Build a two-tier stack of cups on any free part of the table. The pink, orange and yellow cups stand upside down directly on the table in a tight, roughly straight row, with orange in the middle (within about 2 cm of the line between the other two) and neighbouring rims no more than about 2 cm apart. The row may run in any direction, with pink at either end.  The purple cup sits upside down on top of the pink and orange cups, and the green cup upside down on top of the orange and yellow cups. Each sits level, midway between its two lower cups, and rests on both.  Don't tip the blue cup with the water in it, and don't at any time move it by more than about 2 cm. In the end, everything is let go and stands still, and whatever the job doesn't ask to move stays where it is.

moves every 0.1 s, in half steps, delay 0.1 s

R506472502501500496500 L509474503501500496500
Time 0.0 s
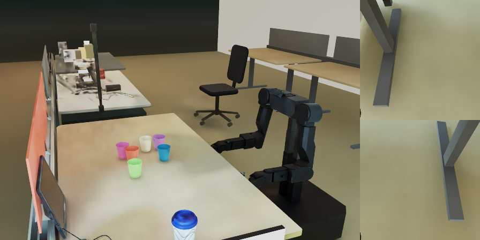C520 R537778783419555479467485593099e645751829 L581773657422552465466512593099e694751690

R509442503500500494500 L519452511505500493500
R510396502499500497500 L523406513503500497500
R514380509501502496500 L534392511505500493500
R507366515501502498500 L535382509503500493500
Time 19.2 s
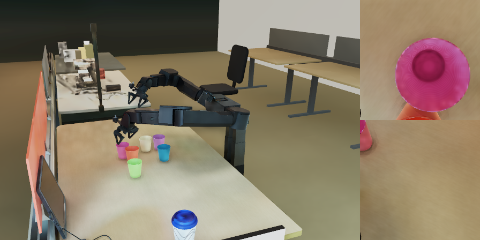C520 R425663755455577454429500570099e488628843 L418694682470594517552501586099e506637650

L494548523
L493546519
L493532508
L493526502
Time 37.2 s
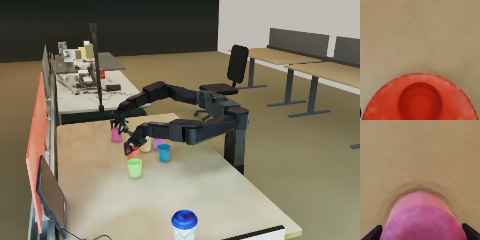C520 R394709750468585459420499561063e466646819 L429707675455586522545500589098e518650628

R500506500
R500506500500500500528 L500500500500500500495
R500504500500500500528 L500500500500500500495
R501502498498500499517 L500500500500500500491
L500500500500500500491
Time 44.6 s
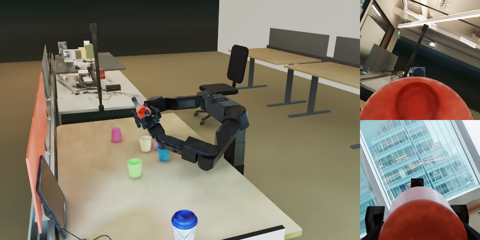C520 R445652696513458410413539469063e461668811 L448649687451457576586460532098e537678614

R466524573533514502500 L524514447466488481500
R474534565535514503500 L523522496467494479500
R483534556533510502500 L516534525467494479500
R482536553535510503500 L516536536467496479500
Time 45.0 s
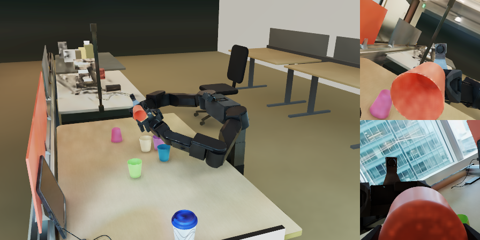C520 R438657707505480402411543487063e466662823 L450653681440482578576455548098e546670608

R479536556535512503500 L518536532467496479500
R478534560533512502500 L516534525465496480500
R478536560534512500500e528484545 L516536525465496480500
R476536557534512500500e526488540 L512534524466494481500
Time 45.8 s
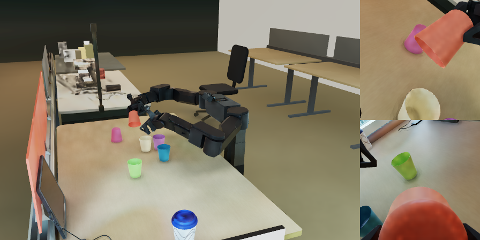C520 R428672726490531405411539522063e474653836 L451670690435538566553460575098e542655610

R478538558535512503500 L512532541467500479500
R476536557533512502500 L509532538466496481500
R478536558533512502500 L510538536467496479500
R475538561535514503500 L511536538467498479500
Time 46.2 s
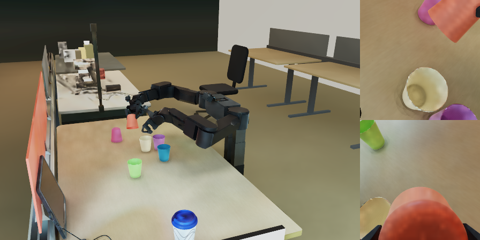C520 R424681735483554417412530538063e476649838 L452677697442562552543469585098e533647616

R474536563533514502500 L506536534467498479500
R475534561533514502500 L507536533465498479500
R476536559532512501500 L501534526466494481500
R485522541519508501500 L495518513480496490500
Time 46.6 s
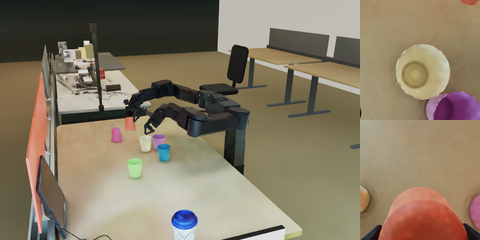C520 R420688744476572435415517550063e477647838 L455686705454581535537482591098e523638627

R484520537517510500500 L492514505484496492500
R484520537519508501500 L491518497481492489500
R486518533517506500500 L492514505482494491500
R486516531515508501500 L493510508485496494500
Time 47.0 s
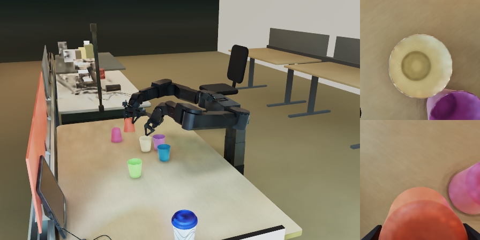C520 R417692751473580446418510556063e477645838 L455690708461589524534490593098e517634635

R492510521508506501500 L491506495491494497500
R496508516508502501500 L490504492491494497500
R496510518511502500500 L492504493491496497500
R494510517509504499500 L492506497491496497500
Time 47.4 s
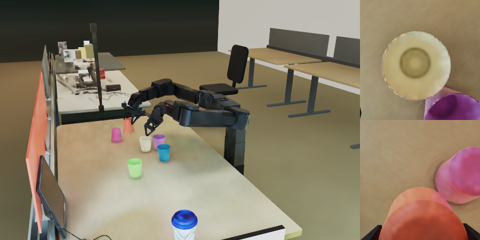C520 R415694755471583453419505559063e477645838 L455692710464592518533494594098e514632640

R493510514508504501500 L494506498491496497500
R493510514510502502500 L492506497489496496500
R496508511508502501500 L491502495491496497500
R498504506 L490500492496496500500
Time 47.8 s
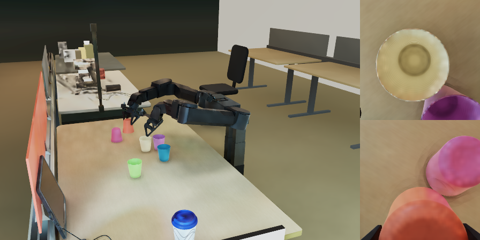C520 R414696757470586458421502561063e477644838 L455693711467594513532498595098e512630644

L492498488e501504498
L494498487
L493500489
L493498491
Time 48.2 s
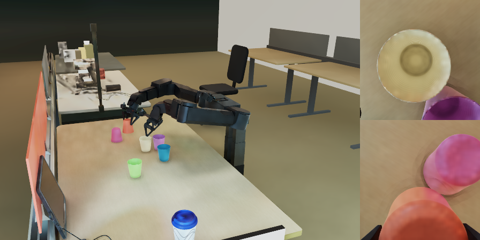C520 R414696758470586459421501561063e477644838 L455693711468594511532500595099e512630645

L495500490
L496500492
L498500495
hold
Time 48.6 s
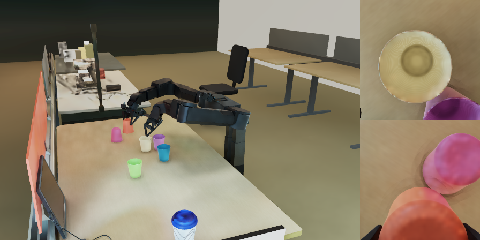C520 R413696758470586460421501561063e477644838 L454693711467594511531500595099e512630645

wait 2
R502510501 L496502499500490500500
R504518501 L496506500500480500500
R508530503 L494512511501476498500
R509540503 L495520524501478496500
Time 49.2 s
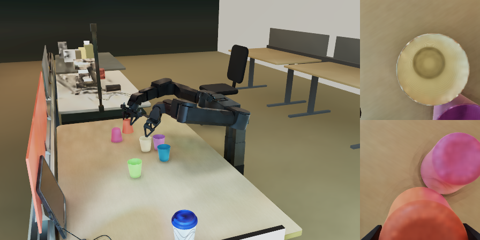C520 R413697758468586460421500562063e477644837 L453693707465594505519501598099e511630646

R510550508 L491538529501486496500
R509556510 L488548521503492497500
R508538507 L493538514e481538510
R508530507 L494532511
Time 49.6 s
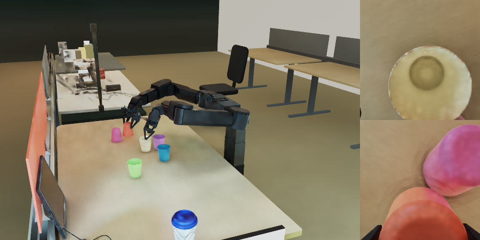C520 R414703758468586460421499561063e476646837 L450699709465594502508501600099e507634650

R506528507 L490528515
R507532509 L490530515
R507530509 L493530514
R506522507 L498522512
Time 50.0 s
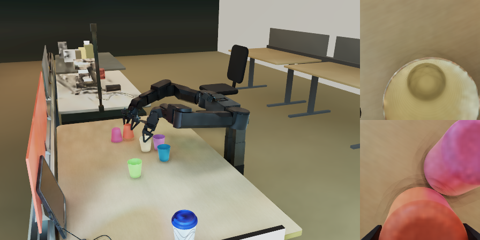C520 R414705758468586460421499561063e476647837 L448703710465594503507499600099e505638650

R506522507 L497522509
R505524508 L498524510
R505526508 L498526512
R505524508 L498526512
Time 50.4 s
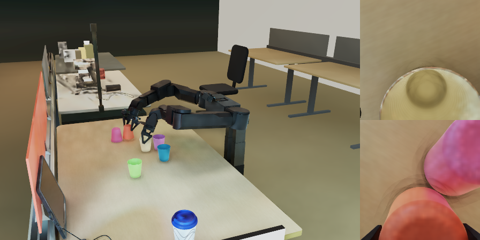C520 R414707758468586460421499561063e475647837 L446705710465594503507499600099e504640651

R505522508 L496522511
R505520508 L501518509
R505518508 L503514510
R505516508 L505512510
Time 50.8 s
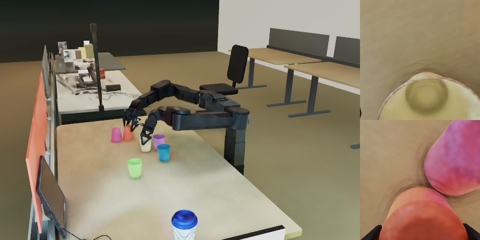C520 R414708758468586460421500561063e475648837 L445707710465594503507499600099e504641651

R505516508 L505512510
R504512506 L505512510
R501506503 L505512510
R501504503 L503508510
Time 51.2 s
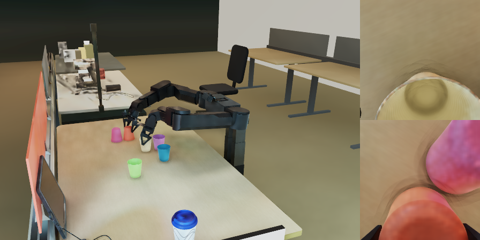C520 R414709758469586460421500561063e475648837 L445707710465594503507499600099e504641652

R501504503 L500504504
R501504503
R501504503
R501504503
R501504503
hold
R501504503
R501504503
R502502501501500498528 L502500501500500500495
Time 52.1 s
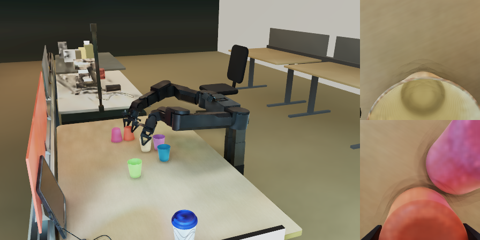C520 R414709758469586460421500561063e475648837 L445708711466594503508499600099e503642652

R502502501501500498528 L502500501500500500495
R498496499500500500517 L501500503500500500491
R496492499 L501500503500500500491
R496492499 L501500503500500500491
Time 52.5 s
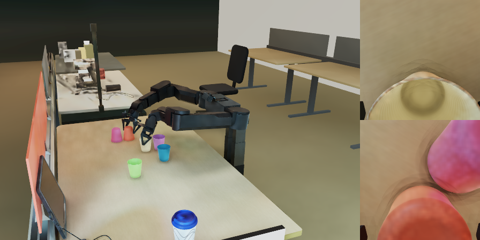C520 R415710758470587460421501561089e475649837 L445708711466594503508499600089e503642652

R496494499 L500500500500500500491
R498496499 L500500500500500500491
L500500500500500500491
L500500500500500500491
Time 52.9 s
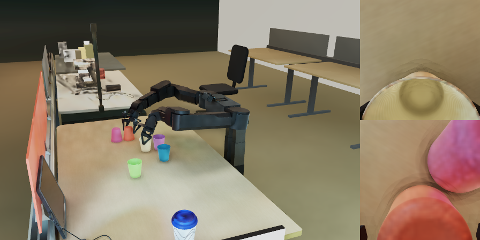C520 R415710758470587460421501561089e475649837 L445708711466594503508499600076e503642652

L500500500500500500495
L500500500500500500495
R501470503496498500500 L494468498500500500495
R504444506491498501500 L487438495500502500505
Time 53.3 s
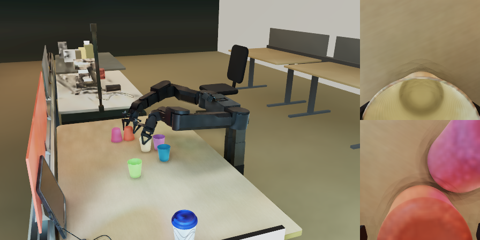C520 R415710758471587460420501560089e475648837 L446708711466594503508499600076e503641652

R504418506484498503500 L479394494504502508500
R509410503480496501500 L472366490508500514500
R514428486476496502500 L480374490513502516500
R516448474473494503500 L486396480515500516500
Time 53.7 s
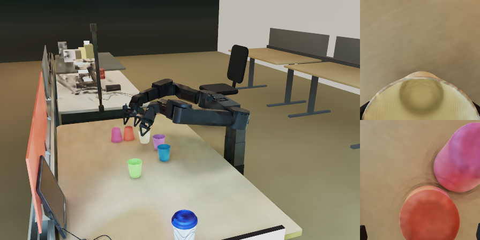C520 R417697758473583451419508558089e479646841 L444692713464593507513497599076e506633652

R517470477478494501500 L493426474513498511500
R519472471475494499500 L498440476517504517500
R523470460468490499500 L502444477525510524500
R529476457467490498500 L510456467530512524500
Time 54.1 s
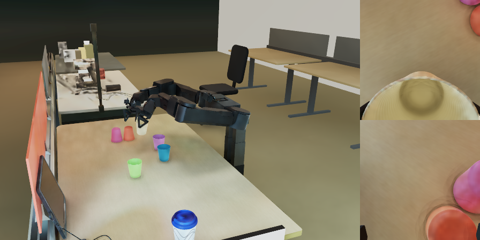C520 R420689751475572435416517551089e480646842 L441678711454587518517488598076e511631645

R529478457467490496500 L514474467530512522500
R529476457467488496500 L516480474530514522500
R527474457467490498500 L515472476530514524500
R527476455467490498500 L513470471529512526500
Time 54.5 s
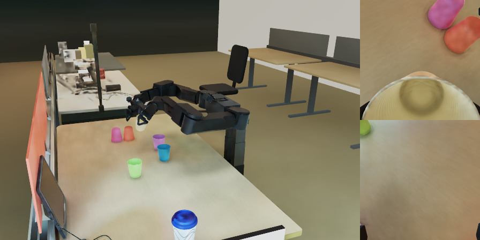C520 R425683742481554418413529539089e480649843 L442672707443572541530472591076e519640630

R531474450467488496500 L514470469529512526500
R530474449467488496500 L514472467530512524500
R532474443467486498500 L512470466530510524500
R534476438467486496500 L511472466529510526500
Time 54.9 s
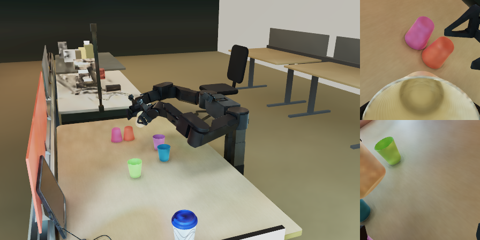C520 R429676734486532406411537526089e479652842 L443666704438550560546461580076e526652620

R532474442467486496500 L512472468529512526500
R533472444467486498500 L508472462528510523500
R529474445465488496500 L503470458528508523500
R529476445465486496500 L495470449530504524500
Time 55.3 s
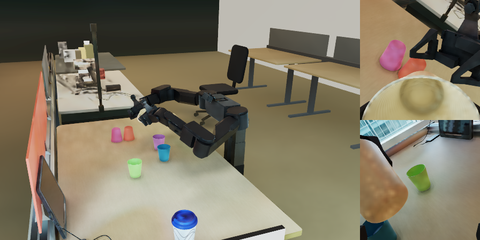C520 R435670723495508400409541508089e474656837 L447660702440524577564456563076e532663615

R527474444467486496500 L496474447528504521500
R520474446467490496500 L495476449528504521500
R522472446467490498500 L495472451530504524500
R521472444467488498500 L495476451528506523500
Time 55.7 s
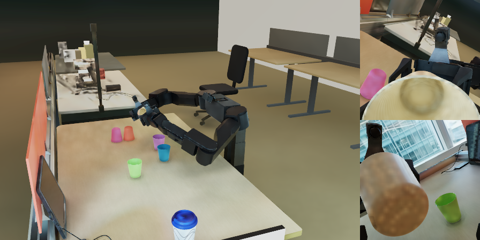C520 R441663713503483401410543490089e469662829 L448654698446496584577456547076e535672613

R516468444469490497500 L493478457527506520500
R506480460482494498500 L487484465517500513500
R505482470485494499500 L490488481512500509500
R498478476484498498500 L499484487512502509500
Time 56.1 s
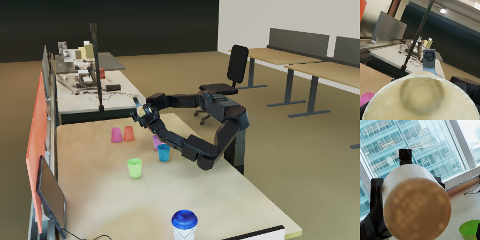C520 R445657704510466406412540476089e464666820 L448651691452477585584460537076e536679614

R500480470486498497500 L497488486510502508500
R504486472490496498500 L496492488509502505500
R501488479492496499500 L494490487507500505500
R498492482492498499500 L497492490
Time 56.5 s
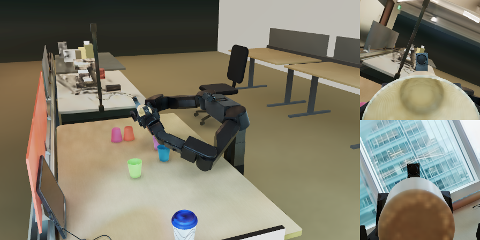C520 R445653700512459410412539471089e462668815 L448650690455470584587462533076e535681615

R499492485492500499500 L496492492
R500494483 L498494495
R502492484494498498500 L498494495
R499490485494498498500 L498494495
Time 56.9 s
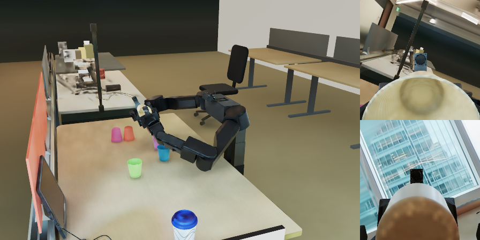C520 R445651697513456411413537469089e461668812 L448649690455470584587463532076e535681615

R500492489 L498494495
R500496494 L500496496
R499496497
R499496497
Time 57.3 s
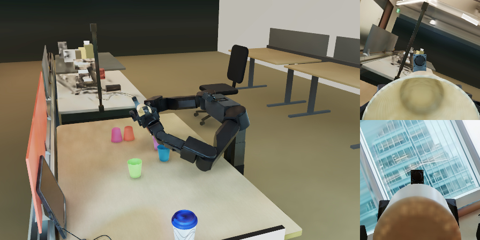C520 R445651696513455412413537468089e461669810 L448649689455469584587463533076e535681615

R499496497
hold
R501504496
hold
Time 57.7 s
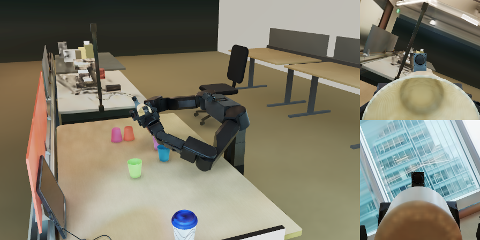C520 R445650696513454412413537468089e461669810 L448648689455469584587463533076e535681615

hold
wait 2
R500500500500500500495
R500500500500500500495
R500500500500500500491
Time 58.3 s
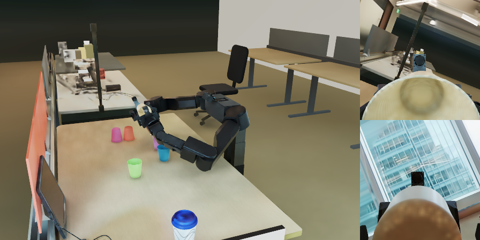C520 R445650696513454412413537468086e461669810 L448648689455469584587463533076e535681615

R500500500500500500491
R500500500500500500491
R500500500500500500491
R500500500500500500491
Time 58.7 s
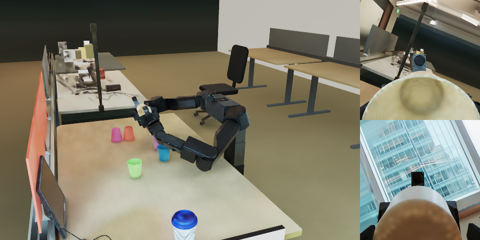C520 R445650696513454412413537468071e461669810 L448648689455469584587463533076e535681615

R500500500500500500491
R500502500500500500491
R497502501500500500491
R497502501500500500495
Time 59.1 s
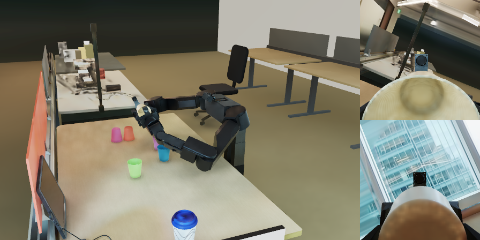C520 R446650696513454412413537467063e461669810 L448649689455469583587462533076e535681615

R497502501500502500495
R497502501500502500495
R497500501500500500506 L501500498500500500525
L501500498500500500525
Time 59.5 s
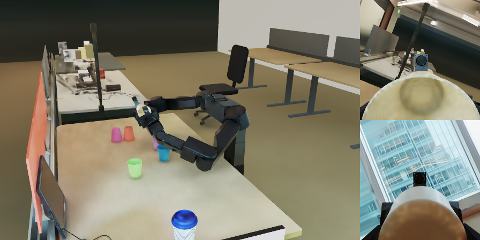C520 R446650696513454412413537467062e461669810 L448649689455469584587463533080e535681615

R491506524511504500500 L507504475491498495515
R489510547521506501500 L519504449482498491500
R489516570528508504500 L525510443472494490500
R485522580537512505500 L529510455466494489500
